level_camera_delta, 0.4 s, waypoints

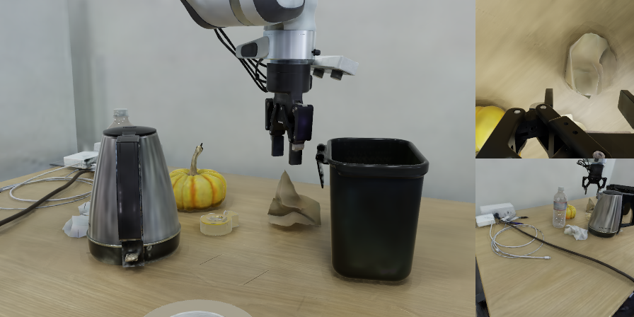R 86 186 854, 0 100 0, 33 0 -94, 70. Camera 304, 0 22 98, 100 0 0

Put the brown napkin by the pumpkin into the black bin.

R498561483501485500501
